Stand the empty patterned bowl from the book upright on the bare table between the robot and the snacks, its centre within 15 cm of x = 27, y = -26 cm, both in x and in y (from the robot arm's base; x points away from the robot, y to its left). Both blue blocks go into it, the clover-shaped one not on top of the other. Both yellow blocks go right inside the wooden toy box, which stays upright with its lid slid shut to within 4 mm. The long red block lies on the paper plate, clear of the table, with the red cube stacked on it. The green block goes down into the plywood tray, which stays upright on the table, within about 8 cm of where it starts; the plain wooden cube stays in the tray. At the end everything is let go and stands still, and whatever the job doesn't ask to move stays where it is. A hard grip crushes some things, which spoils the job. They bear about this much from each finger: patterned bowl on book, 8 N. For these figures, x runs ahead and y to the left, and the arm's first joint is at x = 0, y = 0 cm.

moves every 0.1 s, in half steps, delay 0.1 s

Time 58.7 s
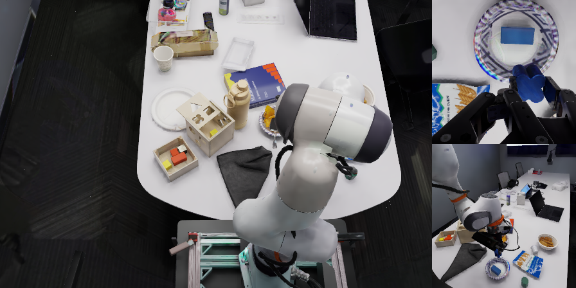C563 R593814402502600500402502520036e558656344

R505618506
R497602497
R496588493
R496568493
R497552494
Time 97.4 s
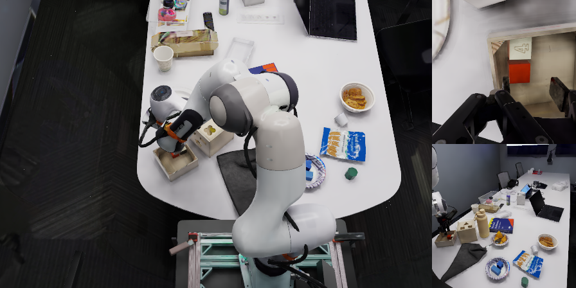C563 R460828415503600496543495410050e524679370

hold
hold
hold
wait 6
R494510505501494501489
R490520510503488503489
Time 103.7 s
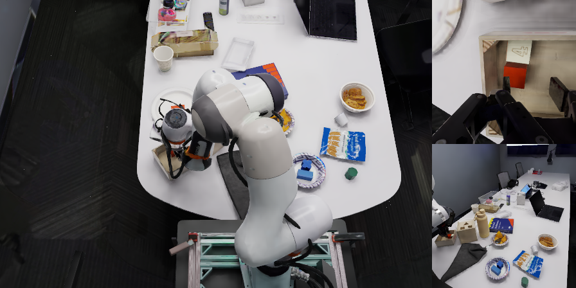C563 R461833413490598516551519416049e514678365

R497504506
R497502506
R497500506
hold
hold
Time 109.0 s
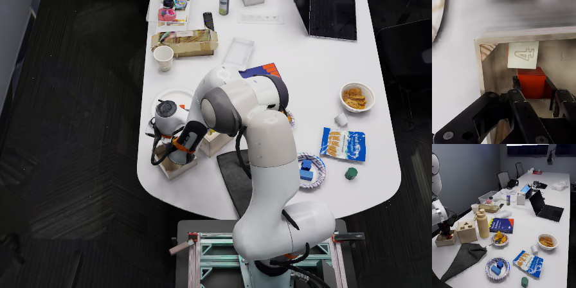C563 R459840414498600503549504413029e519686374

hold
R504486496499502499490
R509474492496502498490
R509448492493502496490
R505422490490502495490
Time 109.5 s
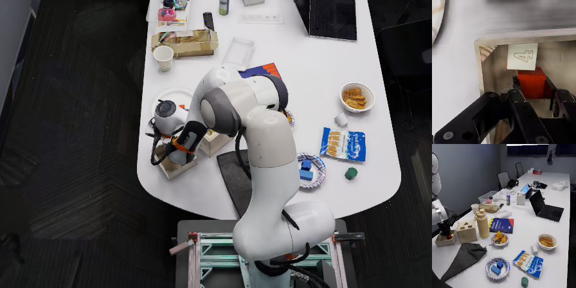C563 R460839414500600503548503412029e520684372

R503400489489500494490
R503390489487498495490
R504396502489498497490
R504406516492500500490
R499432561497510503490
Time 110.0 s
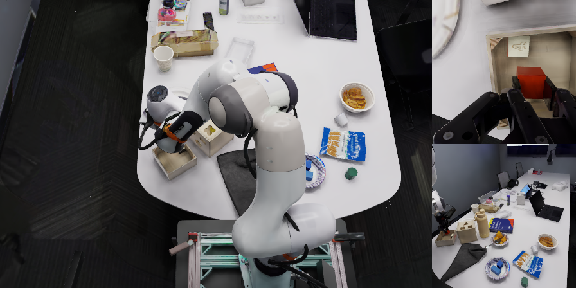C563 R459823416505600498546496411029e524678369

R492456603500518506490
R484482641503524509490
R478502663501528510490
R482522673500532511490
R483536678498534510490
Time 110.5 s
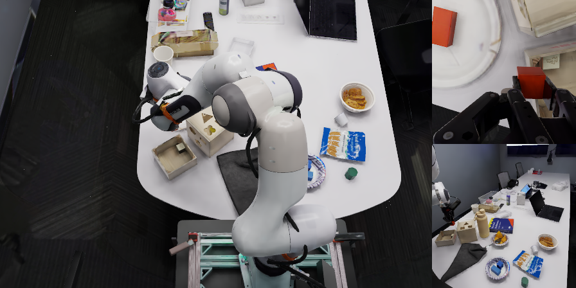C563 R460815439503600502533501406029e525680371

R489542667495532510490
R494546654494530505490
R492554623494524505490
R490564597494518505490
R487576562496510507490
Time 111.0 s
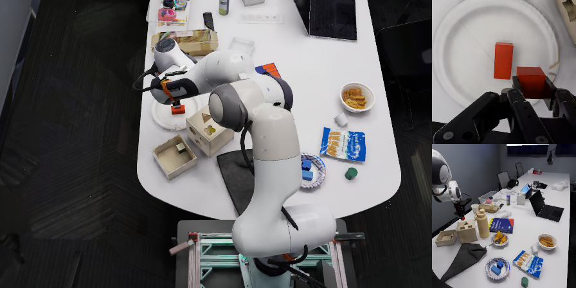C563 R462820464502600502516501401029e523695380

R487586536496506507490
R491576520497502506490
R493562512
R494538514
R494520517
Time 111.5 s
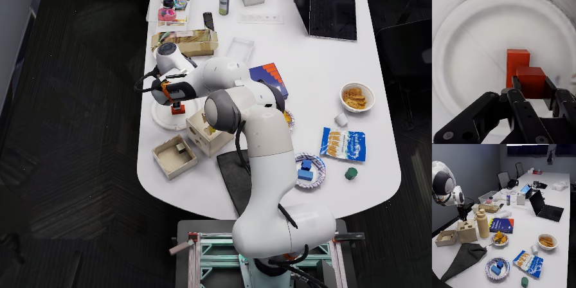C563 R461832466503600499514499401029e521706383

R495510518501500507490
R495508518500500506490
R495510515
R495512510
R497510506
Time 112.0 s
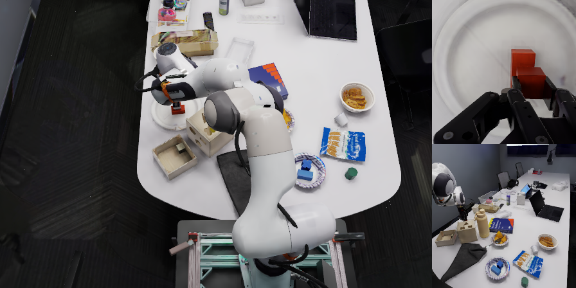C563 R461833468502600500514500401029e520708383

R497506503
hold
hold
hold
hold
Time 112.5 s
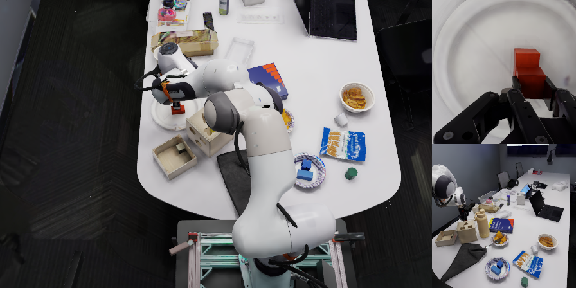C563 R460834468500600500514500401029e520710384

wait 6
R500500497
R500502497
R500502497501500501524
R500502497501500501524
R502502496501500501524
R502502496500500500517
R503502494500500500509
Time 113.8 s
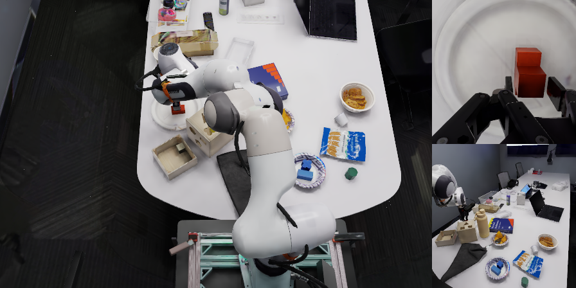C563 R460834468500600500514500401053e520710384

R503500497
hold
hold
hold
hold
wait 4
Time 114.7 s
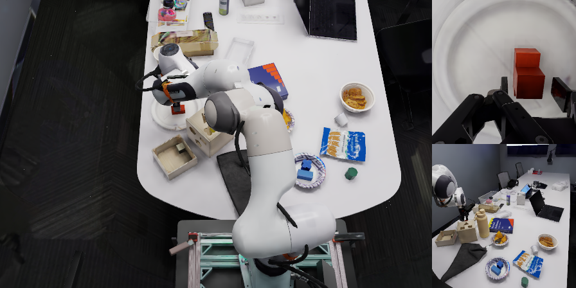C563 R460834468499600500514500401053e521709384

R503488494
R506476489497500497500
R509440486
R513408485496502496500
R528370463496506496500
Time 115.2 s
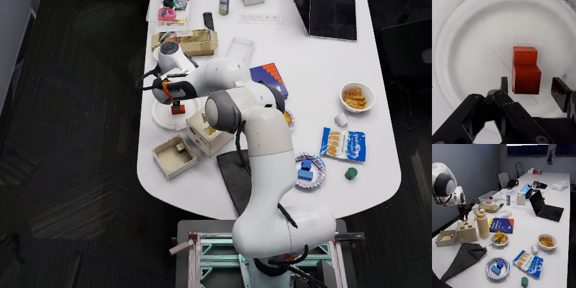C563 R460829468499600501514501401053e522703382

R543342441493512496500
R561344399493524496500
R578354367493534496500
R592392332496544496511
R598426312497552497511
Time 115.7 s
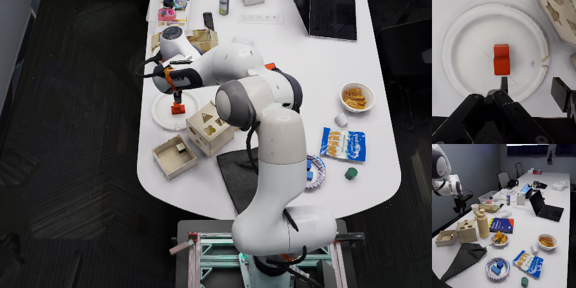C563 R467803456499600499502499400055e529681372

R611460308500562497509
R621480313501568499500
R640488336501574499500
R656490359503578500500
R669486388503580500500
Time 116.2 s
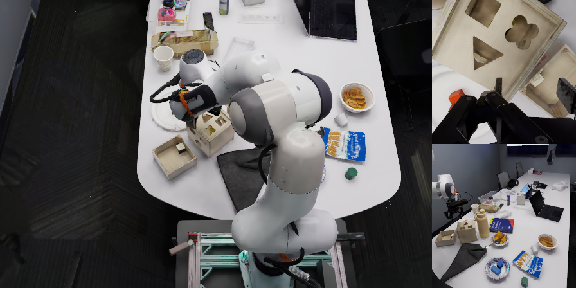C563 R489801424499600496463496407064e536659351

R676484410504580499500
R678484429504580499500
R676484442504580499500
R674484452504578499500
R672486462504576499500
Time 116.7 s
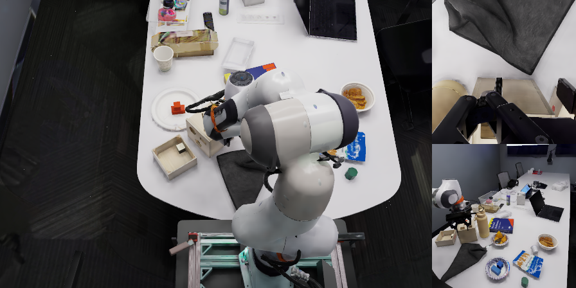C563 R525801408499600496423496436064e541650335

R672486470503576500500
R673488477503576500500
R676490486503574500500
R676492492503574500500
R677494496503574500500
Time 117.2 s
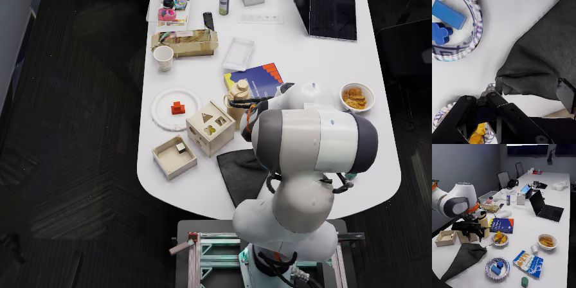C563 R560801399498600496403497478064e547648327

R678496497501574499500
R682498502500574500500
R687500506499572499500
R692508509497572500500
R695514506494572500500
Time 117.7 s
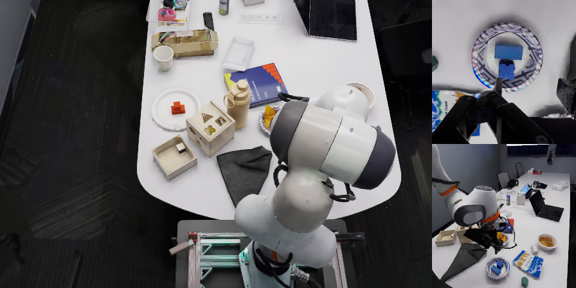C563 R594800392498600499403498524064e555649328

R695528506491570503500
R696542508491568503500
R674568516491558503500
R649592522493548504500
R606622532493532504500
